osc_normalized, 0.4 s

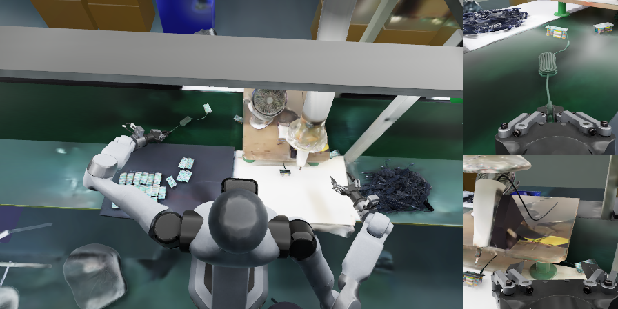R 354 -512 159, 90 25 -35, 27 -96 0, 87. L 630 394 34, 62 -58 -53, -69 -72 -1, 9. Camera -146 21 1279, 46 0 -89, 4 -100 2

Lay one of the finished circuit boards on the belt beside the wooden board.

[0.193, -0.247, -0.258, -0.005, 0.058, -0.106, -0.88, 0.036, 0.355, 0.003, 0.000, -0.003, 0.561, 1.00]
